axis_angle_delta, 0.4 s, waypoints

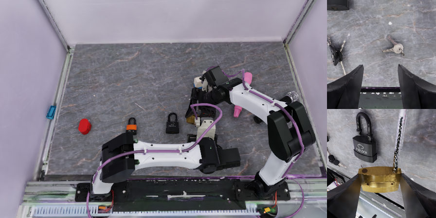R 286 -59 84, 13 52 -84, -2 -85 -53, 57. L 132 -69 102, 67 1 -74, -1 -100 -3, 50. Camera -160 37 979, 47 3 -88, 0 -100 -3

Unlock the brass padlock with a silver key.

right position: -0.8 0.1 -0.3; rotation: 0.05 0.83 0.55 1.3; gripper: 4.1
left gripper: 5.0
